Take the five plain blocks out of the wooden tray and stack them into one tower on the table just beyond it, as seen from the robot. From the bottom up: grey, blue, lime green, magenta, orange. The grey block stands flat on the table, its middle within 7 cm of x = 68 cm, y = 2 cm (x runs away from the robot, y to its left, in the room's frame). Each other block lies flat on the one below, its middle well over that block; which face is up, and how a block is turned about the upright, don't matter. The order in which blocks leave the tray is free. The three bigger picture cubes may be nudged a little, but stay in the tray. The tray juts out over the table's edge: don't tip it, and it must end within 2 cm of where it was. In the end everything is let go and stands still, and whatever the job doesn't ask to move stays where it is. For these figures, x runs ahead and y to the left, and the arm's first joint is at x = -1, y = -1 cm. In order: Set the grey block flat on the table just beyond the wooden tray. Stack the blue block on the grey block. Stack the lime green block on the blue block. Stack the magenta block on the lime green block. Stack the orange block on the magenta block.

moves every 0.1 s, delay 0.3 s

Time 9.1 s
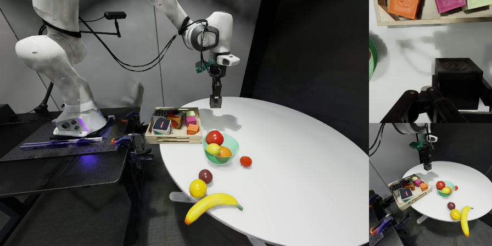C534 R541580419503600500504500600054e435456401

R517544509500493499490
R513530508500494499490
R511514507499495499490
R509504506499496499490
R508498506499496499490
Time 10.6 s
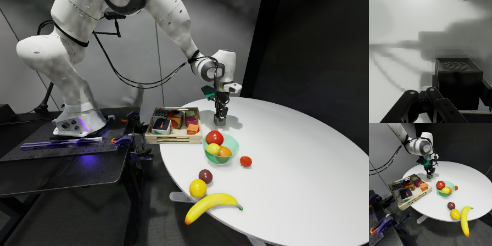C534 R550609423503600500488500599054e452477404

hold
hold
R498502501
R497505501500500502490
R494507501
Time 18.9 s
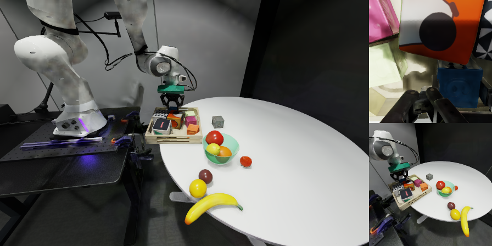C534 R484604441499600500401499512054e425449403

R572475479501555501490
R574491482503557502490
R577504485504558502490
R582510488504558503490
R584516490504552503490
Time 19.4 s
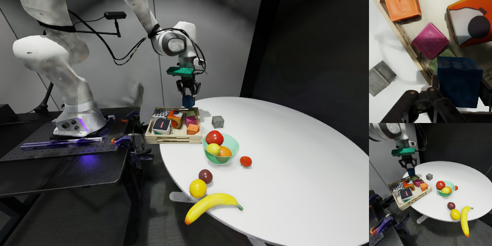C534 R509583432503600497420504560054e420446402

R585519491504545503490
R572526494504532503490
R559532497504521503490
R537534502503512504490
R520532506503507504490
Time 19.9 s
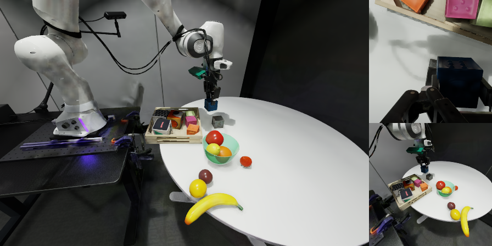C534 R538584423505600498474503597054e436456401

R508521508503504504490
R503510508502502503490
R502501507502502503490
R501498506502502502490
R499498505502502503490
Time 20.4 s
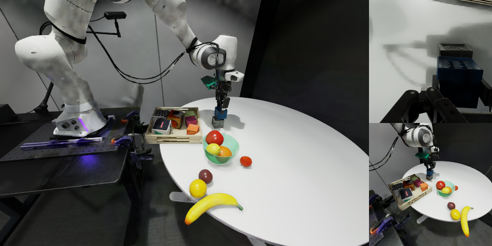C534 R550595421504600498487502599054e447469401

R498499505502501503490
R498500504502501503490
R499500503
hold
hold
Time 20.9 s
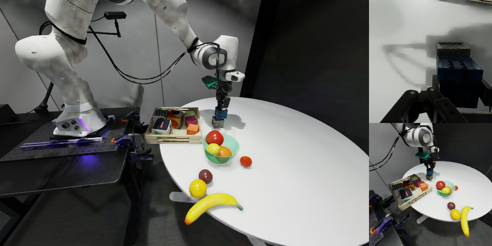C534 R551595423503600499489501599054e448470402

hold
hold
hold
hold
hold
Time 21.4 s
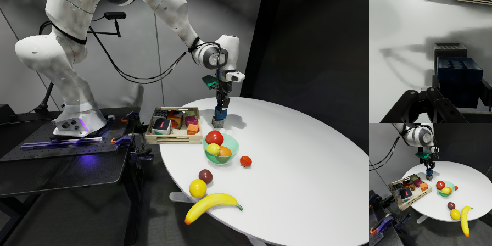C534 R550595423501600500490500599054e448470402

hold
R499502499
R500505499
R498507499500500501490
R497509498
R496510499
R496510499500500501490
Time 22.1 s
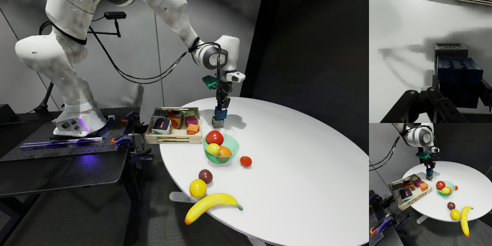C534 R550596423501600500489500599054e448470402

R496507499
R496506499
R496506499500500501517
R496506499500500501516
R496506499500500501517
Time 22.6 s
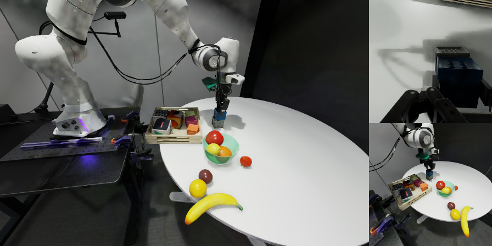C534 R549598423500600500489500599054e449471402

R496505499500500501510
R497495500
R498485500
R490471503500502500500
R480458506500503500500
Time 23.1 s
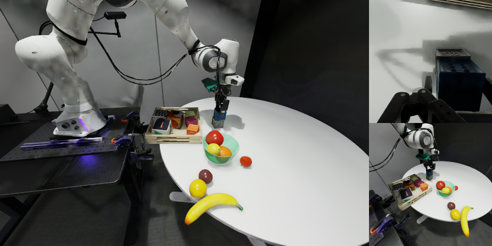C534 R549599422499600500488500599070e449471402

R463460511500518500494
R447468515499532500494
R439479515499545500500
R439487513498551499500
R445492510498554498500
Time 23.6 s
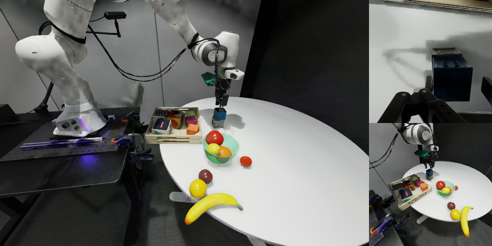C534 R546591425499600501497499600066e445467403

R450494508498556497500
R453496507499557497500
R454497507499557497500
R452501509499557497500
R450504510499557497500
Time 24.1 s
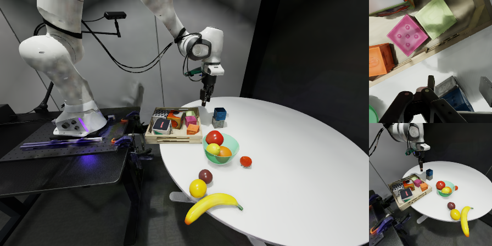C534 R529589431497600500556502583064e435456408

R454514510499548497500
R459522508500538497500
R471524504500524497500
R482522500500515497500
R491514498500508497500
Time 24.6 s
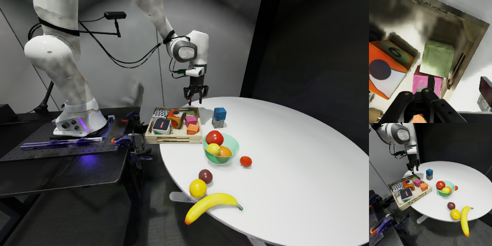C534 R514593435497600500595503531064e428452412

R497508499500506497500
R498504500500504497500
R499502501500504497500
R498502502500503497500
R498502502500503497500
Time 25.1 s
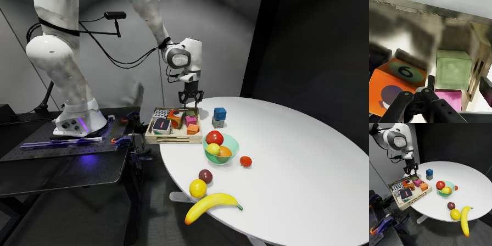C534 R509599435497600500598503518064e428452413

R497506501500502498500
R497509500
R499511499
R500513499500500499500
R501515500
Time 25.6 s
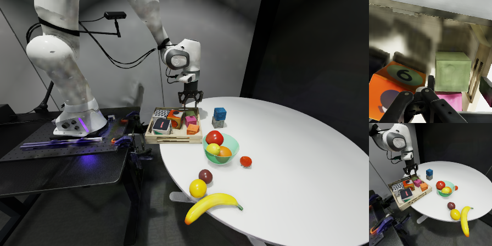C534 R508600436499600500599501515064e429453414

R501515500501500498500
R501511500
R501507501
R500503501
hold
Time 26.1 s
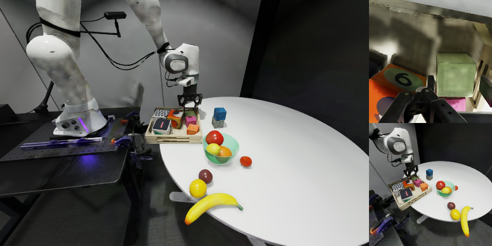C534 R508604435501600500599499515064e430454415

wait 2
R500503501
R500507501
R500510501
R500512501
R501513501
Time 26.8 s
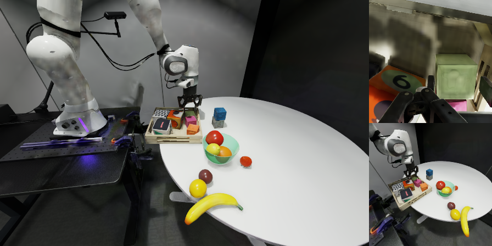C534 R508605435502600500599498515064e431455415

R501512501
R502509501501499499460
R503505501501499499460
R502503501501499500460
R501502501500499500460
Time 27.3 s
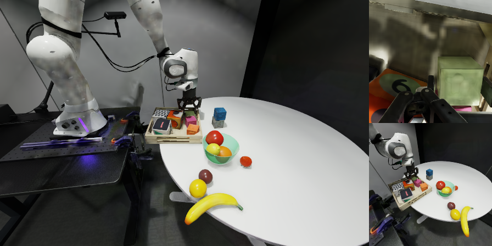C534 R508609435502600500599498514063e433457416

R500495500500499501460
R498489500500499503460
R498472500500499503490
R498455500499499504490
R502433499499494505490
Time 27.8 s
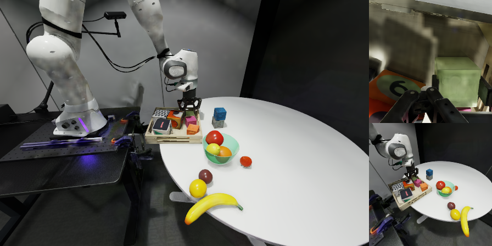C534 R508609435503600500599497514054e433457416

R505418496499490504490
R515422491499475503490
R523432484499461502490
R530452479498452501490
R535469477498447501490
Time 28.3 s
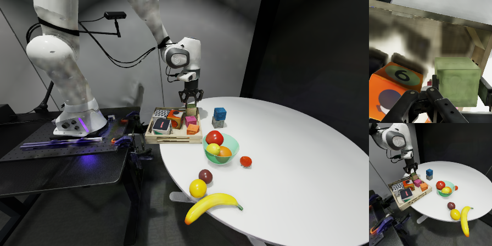C534 R510594437500600501598499520054e427451413

R537483479497445501490
R539491481496444501490
R542497483496444501490
R545500483496444501490
R551501481496445501490
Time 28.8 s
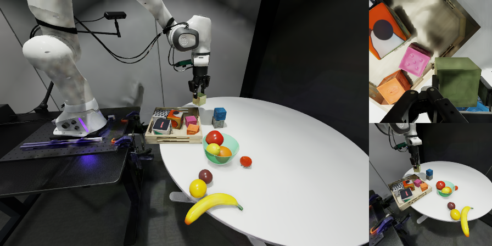C534 R522578432502600503570497571054e424448408

R556500479496445501490
R557500479496457501490
R556500479497469501490
R540506484497482502490
R525512489497489502490
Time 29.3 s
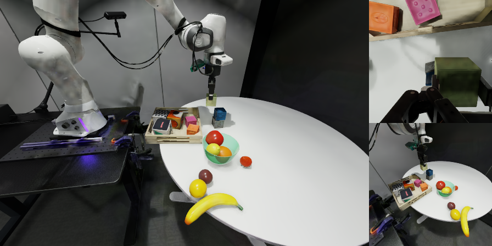C534 R538578427503600503510497599054e433454405

R513510493497494503490
R507505495496495502490
R505499494496496502490
R504495493497497502490
R503494493497497502490
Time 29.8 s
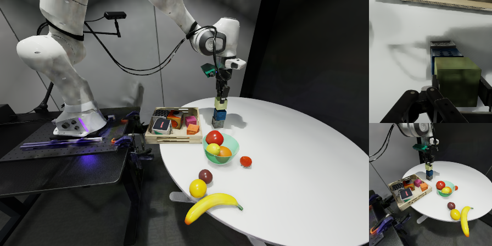C534 R548582424503600503492497600054e441462404

R503495492497497502490
R503496493497498501490
R502499495
R501501498
hold
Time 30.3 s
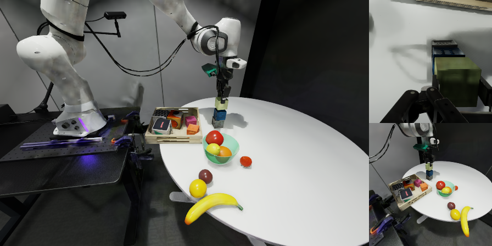C534 R549581424502600501490499599054e442462404

hold
hold
hold
hold
hold
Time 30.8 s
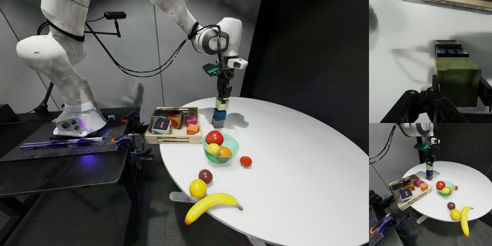C534 R550581423502600500488500599054e443463403

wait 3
R501502500
R502505501500500501490
R501507501
R500510501500500502490
R499512501
R499512501500500502490
R498509500
R498505500
R498505500500500501515
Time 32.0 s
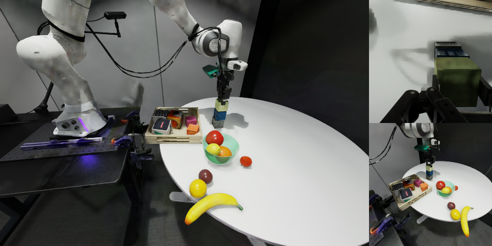C534 R549583423500600500488500599054e443464403

R498505500500500501515
R498505500500500501515
R498505500500500501508
R499504500
R499503500
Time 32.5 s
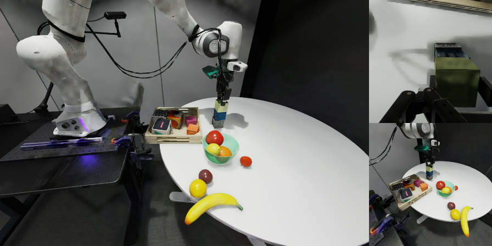C534 R549584423500600500488500599064e444465404

hold
hold
hold
hold
hold
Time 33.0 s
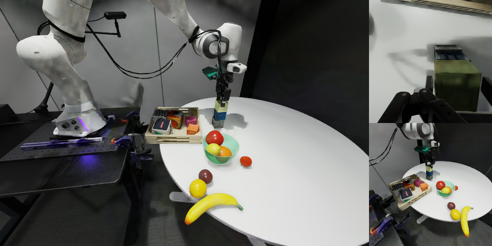C534 R549585423499600500488500599068e443464403

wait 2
R496495500
R492490500
R469490498
R446490496500499500500
R419493494500495500500
R401494493500493498500
R400508492501491497500
R403522491501491496500
R427535491501493496500
R450543492501495496500
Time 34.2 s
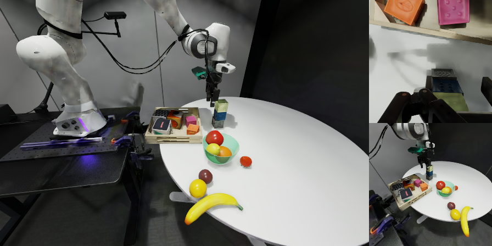C534 R531586422496600499485500599068e436457403

R473538493501496496500
R488531495501497497500
R496522495500498497500
R500515496500499496500
R501510496500499496500
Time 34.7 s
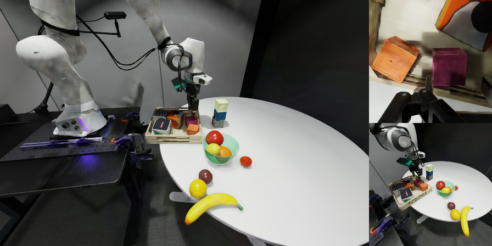C534 R509599421497600500478500598068e430451402

R501508496500499496500
R501506496500500496500
R501504496500500497500
R501503496500500497500
R501502496500500497500
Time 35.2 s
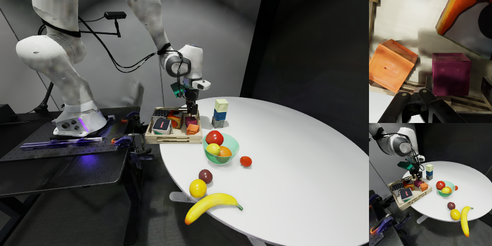C534 R509604421497600500477499597068e433454402

R501501496500500497500
R501501496500500497500
R499501496
R498501497
R497501499
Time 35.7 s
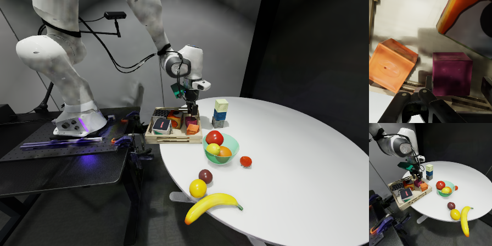C534 R509605421498600500477499597068e433454402

R498500500
hold
R500498501
R500498501
R500498500
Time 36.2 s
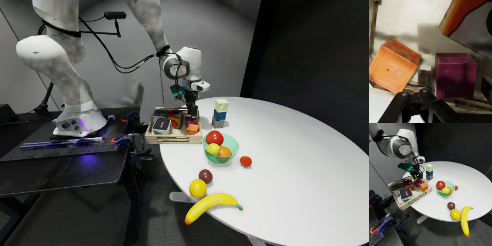C534 R509605420500600500477500597068e433454402

R500498500
R500498499
R500498500
R500498500
R500502500
R500506500500500499500
R500510500
R499514500
R499518500
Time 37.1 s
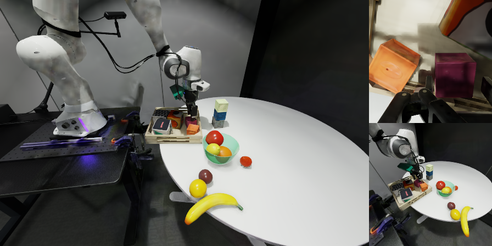C534 R509605420500600500477500597068e433454403

R500520501500500499500
R501518501500500499460
R501514501500501499460
R501510501500501500460
R501508501500501500460
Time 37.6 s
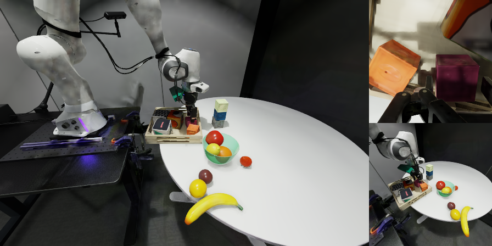C534 R509608420502600500476500597067e434455403

R499500501500501501460
R498493501500501502460
R499475501500501503460
R499456501500502505490
R503431501500503504490
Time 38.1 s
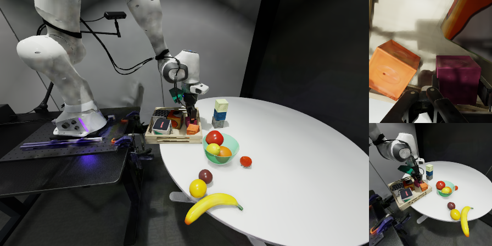C534 R509609420502600500476501597054e434455403

R506412502501504503490
R515403503501506502490
R522402504502507502490
R542420506502508501490
R559440508503508501490
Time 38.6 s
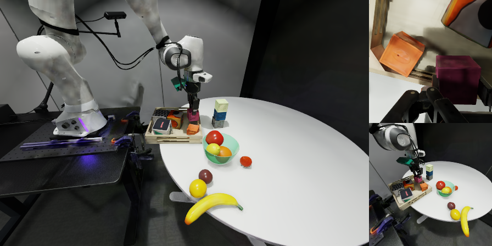C534 R512592419501600498478502597054e427449403

R571469510503508502490
R578491511503508503490
R574507510503507504490
R569514509503505505490
R549520507503504505490
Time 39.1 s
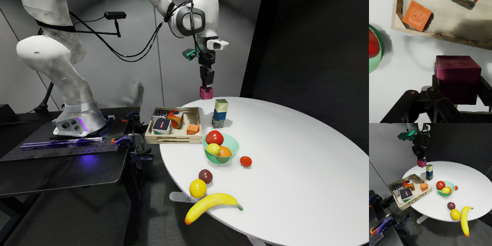C534 R530563420506600498483503599054e420446402

R532521505502503504490
R516516504502503504490
R507508503502503504490
R504502503501503503490
R502499502501503503490
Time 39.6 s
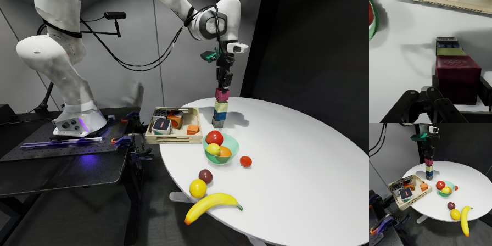C534 R549567422505600499486502599054e435456403

R501499502501503503490
R500500502501502504490
R501501503501502503490
R502501503
R501502503
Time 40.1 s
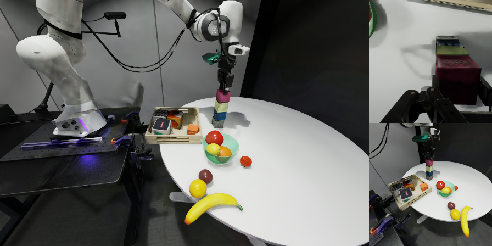C534 R550569422504600499487501599054e438458403

R500501503
R499500502
hold
hold
hold
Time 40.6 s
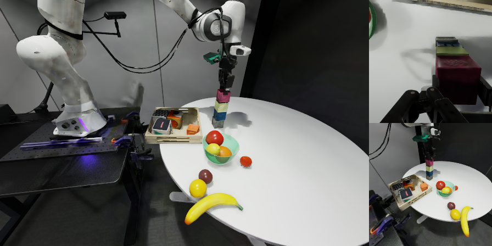C534 R550569423502600499489501599053e439459403

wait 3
R500502500
R502504500
R502506500500499501490
R501508500
R500508500
R500506500
R500504500500499500516
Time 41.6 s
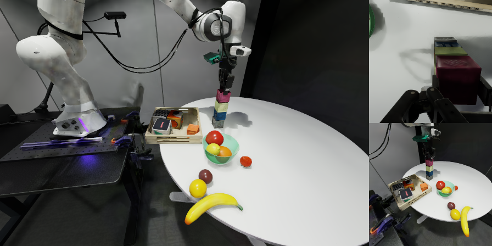C534 R550569423501600500489500599053e439459403

R500504500500499500516
R500504500500499500516
R500504500500499500509
R500504499
R500504499
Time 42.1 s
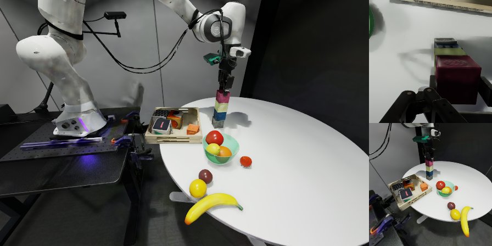C534 R550570423501600500489500599064e439460403

R501503499
R501501500
hold
hold
hold
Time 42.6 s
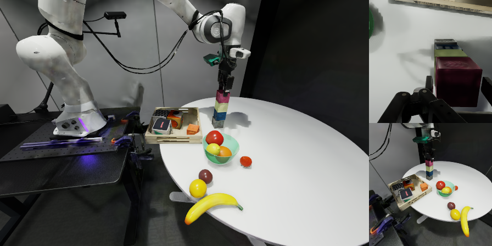C534 R550571423500600500489500599068e440460403

R502500500
R502500500
R501490499
R500481499
R485469489500502500500
R467460479500503501500
R440464465500508502500
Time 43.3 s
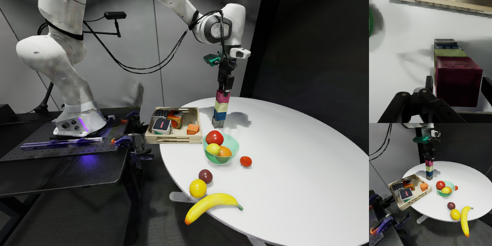C534 R550571423500600500488500599068e439459403

R417472454500513502500
R405494449500518502500
R401514449499522501500
R414543459499525500500
R428565469499526499500
